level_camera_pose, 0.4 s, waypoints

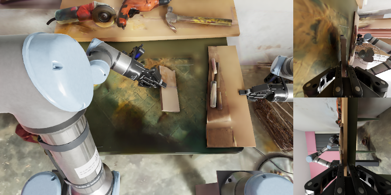R 362 829 375, -100 -2 0, -2 100 0, 12. L 31 788 396, 82 51 -26, 53 -85 -2, 17. Camera 839, -4 92 40, 100 4 0
R591707344400498500498600500012 L508697349582551474553415498017

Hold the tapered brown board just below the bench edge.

R590708344400499500499600500000 L507698349582551474552415498000
